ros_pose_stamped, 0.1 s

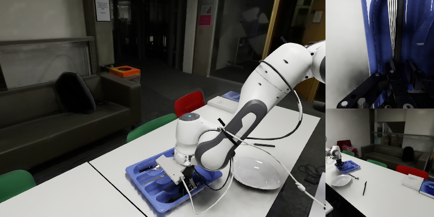R 556 258 21, 0 0 -100, 97 -26 0, 21. Camera 205 782 668, 61 -68 -41, -73 -68 3
pose: {position: {x: 0.5557, y: 0.2580, z: 0.0211}, orientation: {x: -0.792, y: -0.610, z: 0.001, w: 0.001}}
gripper: {position: 0.0207}

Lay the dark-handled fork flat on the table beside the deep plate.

pose: {position: {x: 0.5531, y: 0.2581, z: 0.0213}, orientation: {x: -0.794, y: -0.608, z: 0.001, w: 0.001}}
gripper: {position: 0.0000}
